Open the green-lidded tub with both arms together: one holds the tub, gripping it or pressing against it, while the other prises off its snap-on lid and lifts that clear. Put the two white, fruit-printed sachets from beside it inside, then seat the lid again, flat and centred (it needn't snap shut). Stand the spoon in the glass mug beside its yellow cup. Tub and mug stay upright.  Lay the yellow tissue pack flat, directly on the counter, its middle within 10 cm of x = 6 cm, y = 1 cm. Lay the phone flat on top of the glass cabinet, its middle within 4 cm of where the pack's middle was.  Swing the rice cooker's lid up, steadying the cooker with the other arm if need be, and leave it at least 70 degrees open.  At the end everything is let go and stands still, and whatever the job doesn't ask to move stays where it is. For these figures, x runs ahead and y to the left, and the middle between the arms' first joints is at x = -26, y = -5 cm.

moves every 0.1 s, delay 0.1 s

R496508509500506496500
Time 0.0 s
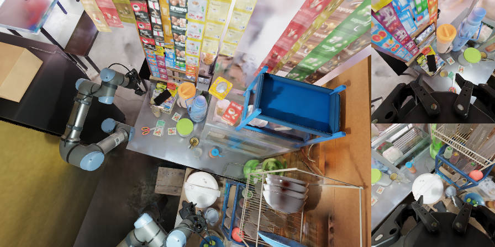C574 R522774195540589520545500411088 L426770395542588522544501410088

R492515519501513493500
R486525532502522487500
R484529536502525486500
R487522527501518488500
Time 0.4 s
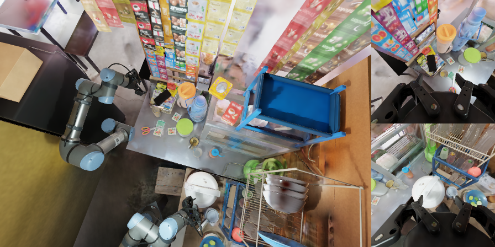C574 R519780203552584513528497404088 L426770395542588522544501410088

R488521526501518489500
R492514516501512493500
R488522528502518490500
R493514517501512493500
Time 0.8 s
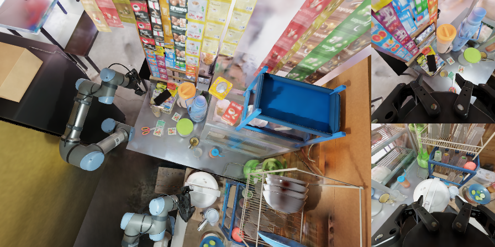C574 R514788212564577501505497400088 L426770395542588522544501410088

R490529526501517490500
R491539525501519489500
R494556525500518489489
R501558515500512492489
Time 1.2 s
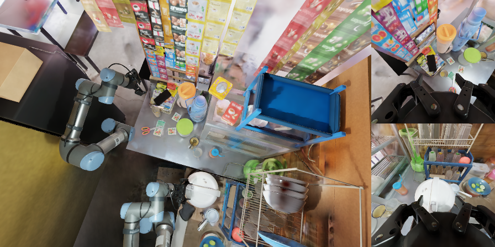C574 R511799221572568487483499401088 L426770395542588522544501410088

R507548505500505497485
R507537501
R505517499
R502508499
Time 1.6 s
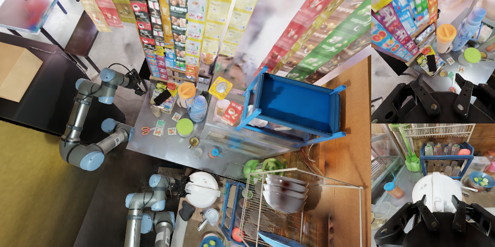C574 R512816223574565481475500403073 L426770395542588522544501410088

hold
hold
R503508499
R506516499500499500500
R508523498
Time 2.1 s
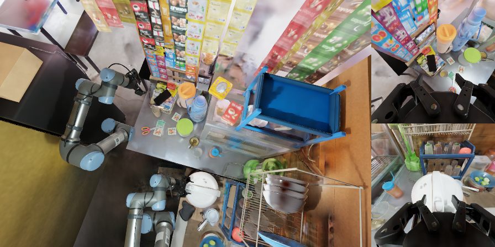C574 R513818223574565481476500403073 L426770395542588522544501410088

R508523499
R508522498500499500500
R508521499
R505513498500499500460
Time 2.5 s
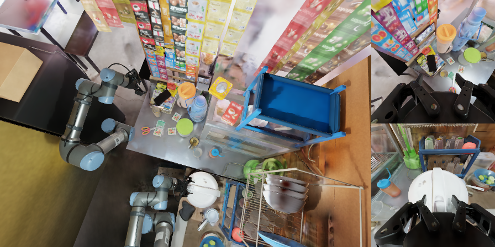C574 R516826223574565483477500403073 L426770395542588522544501410088

R502506499499500500460
R501500499500500500460
R501500500500500500464
R501500500500500500478
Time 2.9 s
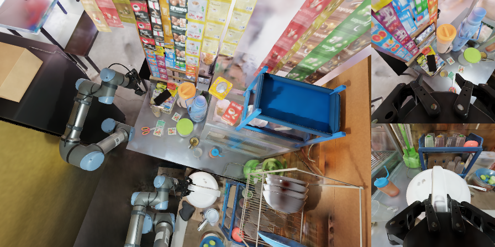C574 R517829223574565483477500403043 L426770395542588522544501410088

R500500500500500499478
R500500500500500499478
hold
hold
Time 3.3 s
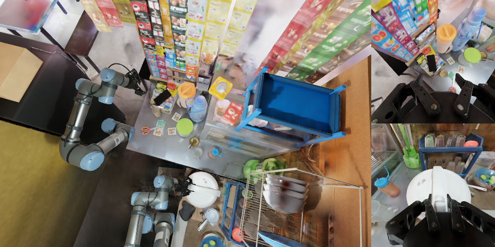C574 R517829223575564483477500403043 L426770395542588522544501410088

hold
R504488499500500503490
R508476498501500506490
R514465496502500509490
R516463496503500510490
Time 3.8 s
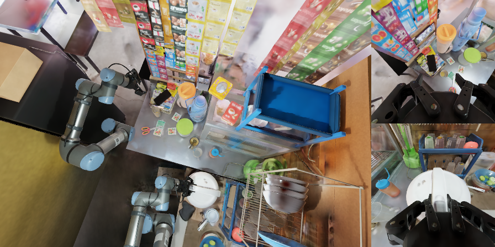C574 R519824222571568483477499403043 L426770395542588522544501410088

R521463495503500510490
R523464495503500510490
R526467495503500510490
R527468494502500510490
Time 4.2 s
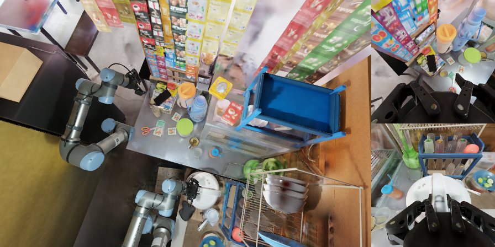C574 R526811220562577486477500403043 L426770395542588522544501410088

R530471494502500510490
R532472493503500510490
R534476493503500510490
R536477492503500510490
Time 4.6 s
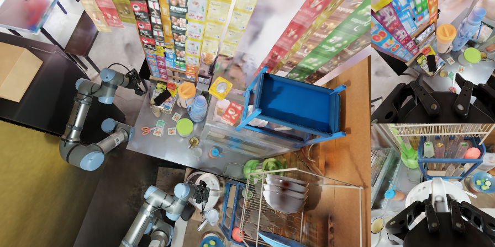C574 R537801218551585488478500403043 L426770395542588522544501410088

R538481492503500510490
R539483492503500510490
R539487492503500510490
R540489491502500510490
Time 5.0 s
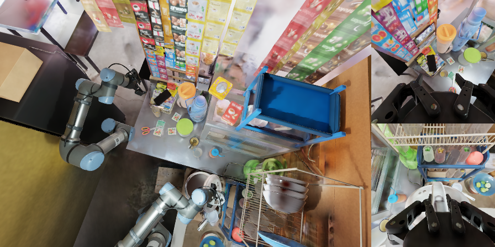C574 R551794215539592491478500403043 L426770395542588522544501410088

R541493490502500510490
R541496490502500510490
R537499492503500509490
R532500493502500508490
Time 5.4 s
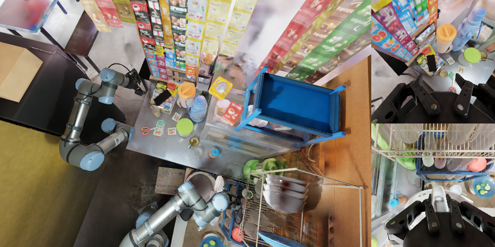C574 R566792211526596494478500402043 L426770395542588522544501410088

R519500496501500504530
R508499498500500501531
R501499500500500499531
R499500500500500500522
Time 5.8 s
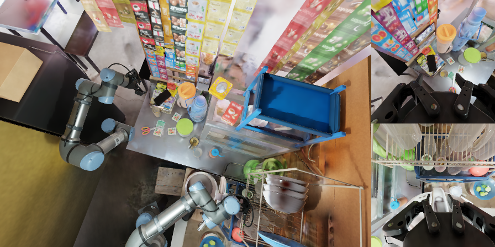C574 R572792210521598495478500402057 L426770395542588522544501410088

R500500501500500500509
hold
hold
R499485501500500498500
R498470501499500496500
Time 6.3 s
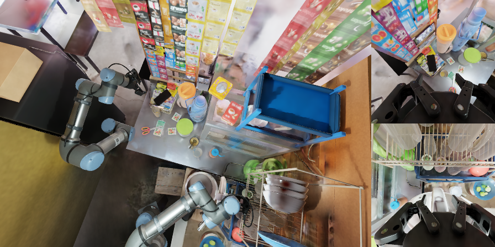C574 R572792210521598495478500402073 L426770395542588522544501410088

R496447503499500492500
R495436506498499490500
R486446527499493490500
R478465546499487492500
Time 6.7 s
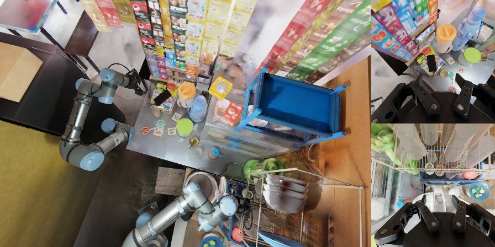C574 R571774212531595494479500402073 L426770395542588522544501410088

R470488561499482494500
R469497563500481495500
R465511561500480495500
R462518558501480495500
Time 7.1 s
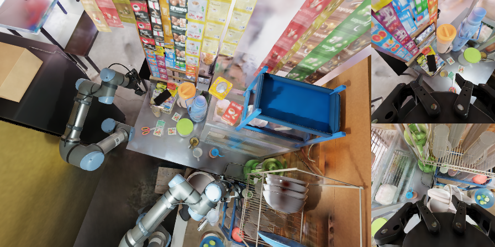C574 R560769233539592501501500400073 L426770395542588522544501410088

R457528549501480495493
R455534544502480495493
R454540537502480495488
R454542536503480495495
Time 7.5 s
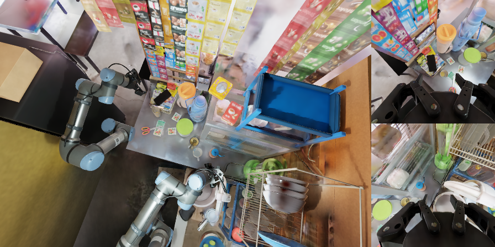C574 R544780251543589513526501403066 L426770395542588522544501410088

R454542534503481495491
R453543535503481495495
R453542535502480495490
R453543534502480495495
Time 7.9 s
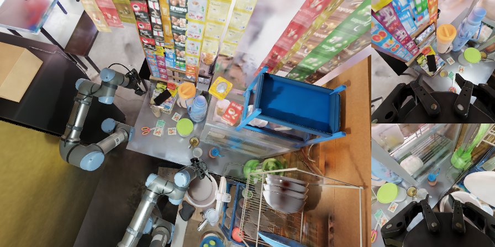C574 R527796264543586527549502413056 L426770395542588522544501410088

R455544534502480495490
R456545535503481496500
R464549537503481496490
R471553539503482496495
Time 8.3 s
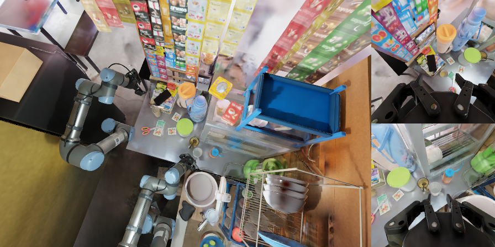C574 R511812277540582540570501428046 L426770395542588522544501410088

R486558539504484495491
R495559538504486496495
R503549529503490497494
R505538522502493498500
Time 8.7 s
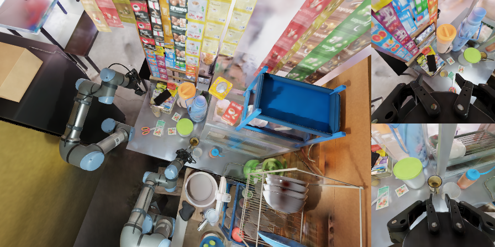C574 R506832291535578552582500443037 L426770395542588522544501410088

R504519510501497499500
R502509504
hold
hold
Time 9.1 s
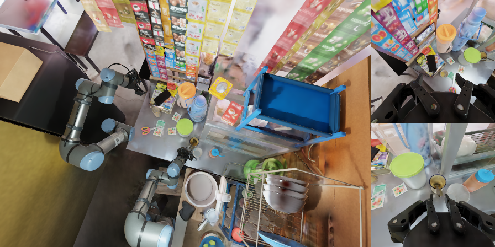C574 R507839295534577554585500447035 L426770395542588522544501410088

hold
R505509507
R509518514500502500500
R511523517
R510520514
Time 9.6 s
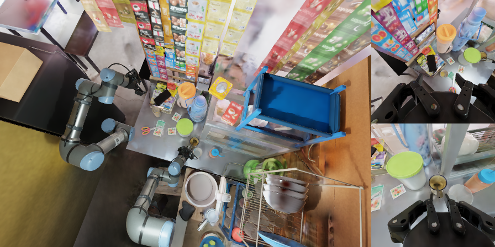C574 R509843298534577554584500446035 L426770395542588522544501410088

R506512508500500500466
R502505503500500500466
R500500500501500500466
R500500500501500500481
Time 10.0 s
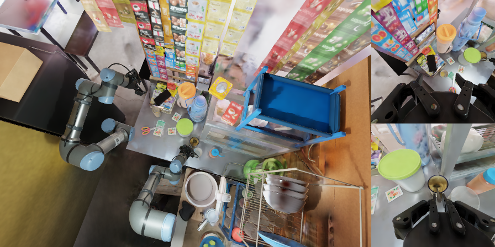C574 R511847301535577554584500445016 L426770395542588522544501410088

R500501500500500500489
R500502500499500500489
R500501500500500500489
hold
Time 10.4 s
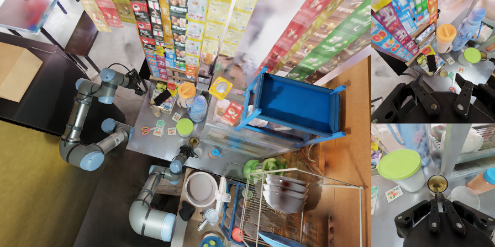C574 R511847301535577554584500445012 L426770395542588522544501410088

hold
hold
hold
R498489496497500501490
R497477492495500503490
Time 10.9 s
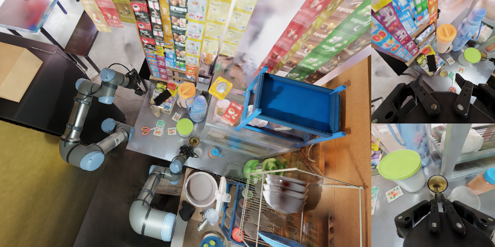C574 R511847300535577554584500445012 L426770395542588522544501410088

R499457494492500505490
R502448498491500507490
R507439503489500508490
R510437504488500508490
